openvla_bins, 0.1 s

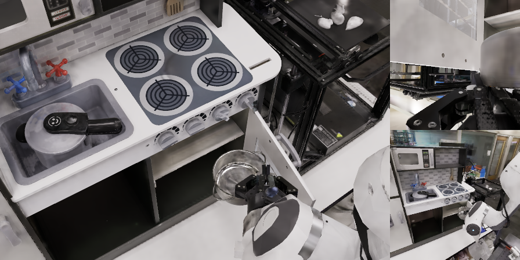R 154 91 1059, 11 -51 85, -99 -7 9, 5. Camera 1344, 0 -59 -81

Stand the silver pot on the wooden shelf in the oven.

125 135 136 128 128 128 0
